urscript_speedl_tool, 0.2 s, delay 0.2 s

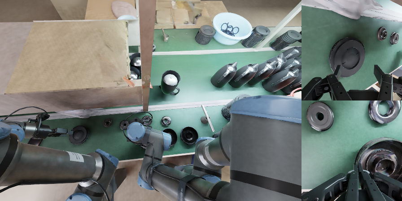R -39 826 87, -1 100 0, 99 1 10, 3. L -471 809 118, 58 82 5, 81 -58 8, 72. Camera 896, 5 91 40, 100 -5 0

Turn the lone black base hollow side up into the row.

speedl(in_tool([0.000, 0.000, 0.000, 0.00, 0.00, 0.00]), a=5) # right
rq_move(254) # right
speedl(in_tool([0.002, -0.045, 0.048, 0.69, -0.04, 0.00]), a=5) # left
rq_move(46) # left
